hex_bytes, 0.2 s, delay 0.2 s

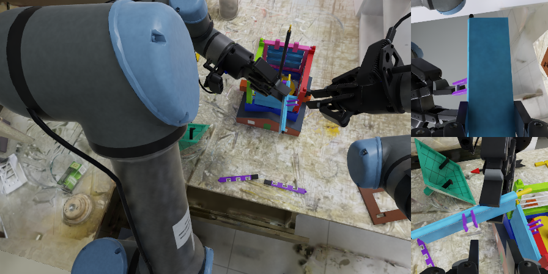R 175 541 315, -66 66 36, 47 0 88, 25. L 116 571 353, 76 15 -64, -2 98 21, 39. Camera 885, -12 91 40, 99 13 0

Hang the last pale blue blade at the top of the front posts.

7BB84C84D7CF7D5937B8D80184E7EC7307C970CFFD
